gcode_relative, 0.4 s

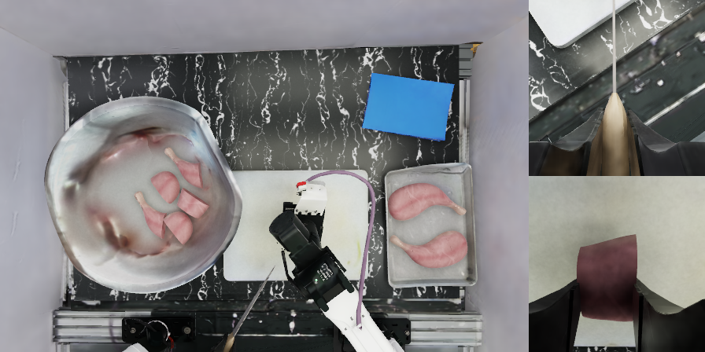R 328 -78 93, 42 1 -91, -6 -100 -4, 44. L 26 92 105, 65 -41 -64, -54 -84 0, 20. Camera 455 0 852, -2 1 -100, 0 -100 -1

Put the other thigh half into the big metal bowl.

T1 G91 G1 X-10.2 Y69.6 Z38.1 A2.5 B-6.3 C13.1 S0.0
T2 G91 G1 X0.0 Y0.0 Z0.0 A0.0 B0.0 C0.0 S0.0
